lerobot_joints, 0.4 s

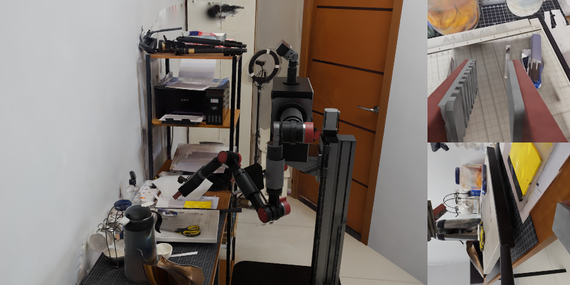R joints 73 -73 -126 -85 20 -18 69, 243 -102 83, 82 53 -20, -12 -20 -97, 70. L joints -89 -91 140 -122 28 84 -32, 464 206 179, 70 -14 -70, -19 -98 0, 18. Camera 84 1768 1005, 13 -93 -34, -99 -14 0
{"right_j1.pos": 72.7, "right_j2.pos": -73.1, "right_j3.pos": -125.9, "right_j4.pos": -84.9, "right_j5.pos": 19.9, "right_j6.pos": -17.7, "right_j7.pos": 69.3, "right_grip.pos": 100, "left_j1.pos": -88.8, "left_j2.pos": -91.0, "left_j3.pos": 139.8, "left_j4.pos": -122.0, "left_j5.pos": 28.0, "left_j6.pos": 83.8, "left_j7.pos": -31.6, "left_grip.pos": 25}

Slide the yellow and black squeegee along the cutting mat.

{"right_j1.pos": 83.2, "right_j2.pos": -97.1, "right_j3.pos": -111.6, "right_j4.pos": -77.7, "right_j5.pos": 6.6, "right_j6.pos": 5.2, "right_j7.pos": 68.5, "right_grip.pos": 100, "left_j1.pos": -88.8, "left_j2.pos": -91.0, "left_j3.pos": 139.8, "left_j4.pos": -122.0, "left_j5.pos": 28.0, "left_j6.pos": 83.8, "left_j7.pos": -31.6, "left_grip.pos": 26}
